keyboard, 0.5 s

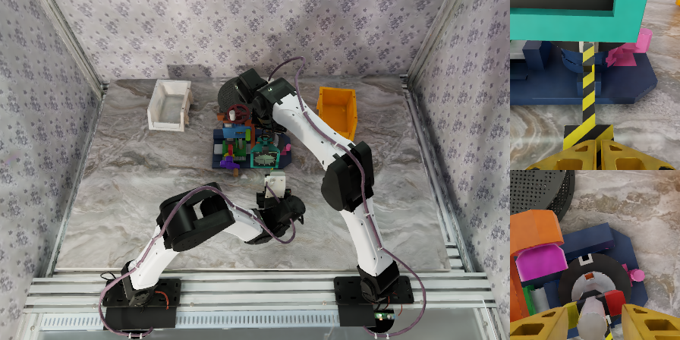R 40 785 601, 12 89 44, 96 0 -26, 29. L 44 914 478, 2 31 95, 100 -3 -1, 0. Camera 947, -1 87 49, 100 1 0

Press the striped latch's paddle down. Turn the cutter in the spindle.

R> a2 w1 q1 j1 x2
